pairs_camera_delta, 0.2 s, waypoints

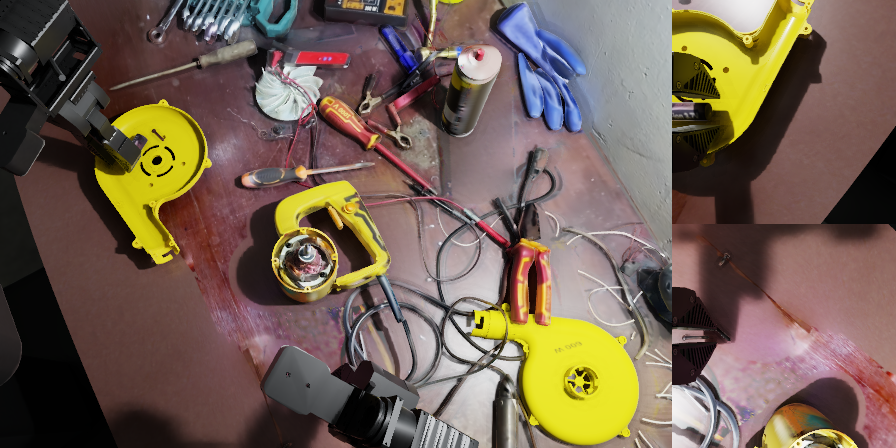R -3 208 708, -28 15 95, 46 -84 27, 12. L -301 -93 796, 10 36 93, -90 -37 24, 26. Camera 778, 0 -31 -95

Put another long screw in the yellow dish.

R: position x=+0 y=+0 z=+2 rotation rx=+0.1 ry=+0.0 rz=+0.1 grip=-1 | L: position x=+1 y=-4 z=-6 rotation rx=+0.3 ry=-0.1 rz=+0.0 grip=+1
